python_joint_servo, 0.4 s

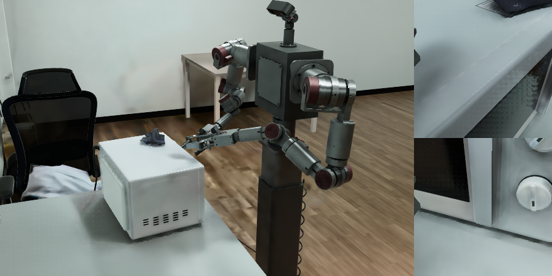R joints 78 -66 -122 -115 -38 32 59, 328 -201 167, 85 42 -33, 44 -90 -1, 82. L joints 84 90 -40 -115 23 47 -30, 385 45 309, 66 -70 -28, -72 -69 1, 83. Camera 941 1739 977, -32 -88 -34, -94 34 0
right.servo_j([1.365, -1.159, -2.123, -2.013, -0.666, 0.562, 1.036])
right.gripper.move(0.082)
left.servo_j([1.461, 1.569, -0.694, -2.012, 0.409, 0.817, -0.516])
left.gripper.move(0.083)

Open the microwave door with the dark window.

right.servo_j([1.367, -1.161, -2.120, -2.013, -0.665, 0.566, 1.034])
left.servo_j([1.447, 1.566, -0.685, -2.005, 0.392, 0.819, -0.502])
